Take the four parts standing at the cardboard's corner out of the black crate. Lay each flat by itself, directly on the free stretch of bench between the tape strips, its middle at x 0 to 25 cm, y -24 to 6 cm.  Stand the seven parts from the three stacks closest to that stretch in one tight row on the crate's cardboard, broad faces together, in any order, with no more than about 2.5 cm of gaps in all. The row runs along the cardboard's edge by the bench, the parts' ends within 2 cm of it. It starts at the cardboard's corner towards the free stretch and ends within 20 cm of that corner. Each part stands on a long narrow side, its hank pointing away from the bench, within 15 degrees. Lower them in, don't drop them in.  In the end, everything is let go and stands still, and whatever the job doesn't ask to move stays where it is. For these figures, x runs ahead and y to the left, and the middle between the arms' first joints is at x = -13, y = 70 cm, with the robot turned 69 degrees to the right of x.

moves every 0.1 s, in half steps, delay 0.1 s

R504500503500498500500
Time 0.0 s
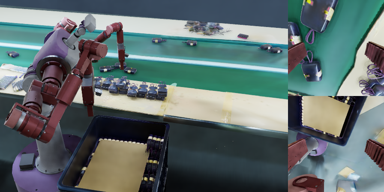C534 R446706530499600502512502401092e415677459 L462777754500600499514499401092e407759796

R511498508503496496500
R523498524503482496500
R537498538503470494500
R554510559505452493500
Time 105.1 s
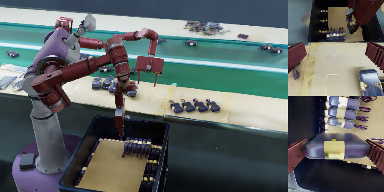C534 R470803608500600505492505400087e481659545 L507754653484576437403498523093e456728756

R494570499491514503490
R500554500496504501490
R498544500
R498528500
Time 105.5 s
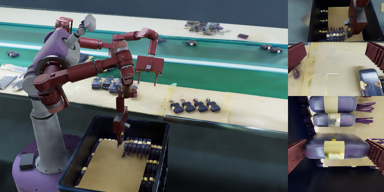C534 R469817608498600498480497402087e486669556 L508753653484576437403498523093e456728756

R498516500
R500508500
hold
hold
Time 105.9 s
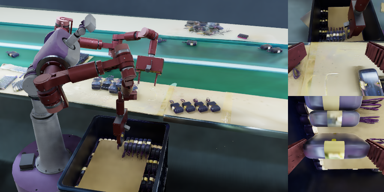C534 R469820608498600498480497402087e486672557 L508754653484576437403498523093e456728756

hold
R502504500500500498490
R504506501
R506514499501500496490
R509522497503500494490
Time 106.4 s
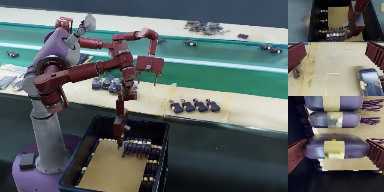C534 R470821608499600498480498402087e486672558 L508754653484576437403498523093e456728756

R504526499
R502526500501500496490
R502524500
R502524498
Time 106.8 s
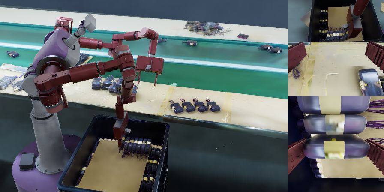C534 R471826608502600499480500402087e487675561 L508754653484576437403498523093e456728756

R504518499e507524491
R504510499e506518487
R502504498
R502500498
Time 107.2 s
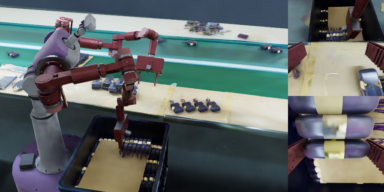C534 R472830608503600499480500402087e488678561 L508754653484576437403498523093e456728756

R502500500500500500514
R502500500500500500506
hold
hold
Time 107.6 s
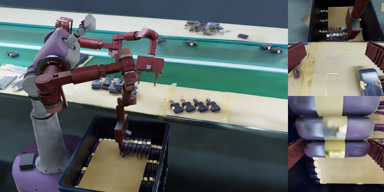C534 R472830608503600499481500402094e488679560 L508754653484576437403498523093e456728756

hold
hold
R500492502
R499482504
R501454504
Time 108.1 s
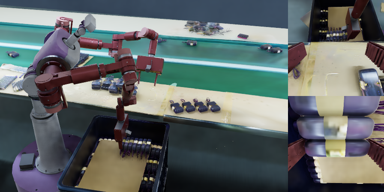C534 R472829608503600499481500402093e488677560 L508754653484576437403498523093e456728756

R502428502
R512414498
R519408495
R539406486
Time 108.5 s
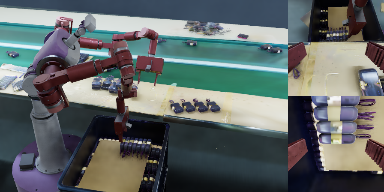C534 R473813608502600499481500402093e485667554 L508754653484576437403498523093e456728756

R554408480e480458416
R558408478e478464416
R558408478
R554426480
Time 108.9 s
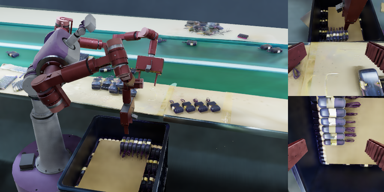C534 R483794603502600499482499402093e480657539 L508754653484576437403498523093e456728756

R547446481
R526472490
R509490497
hold
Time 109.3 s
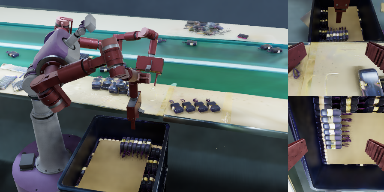C534 R492784600503600499480500402093e477653531 L508754653484576437403498523093e456728756

hold
hold
hold
hold
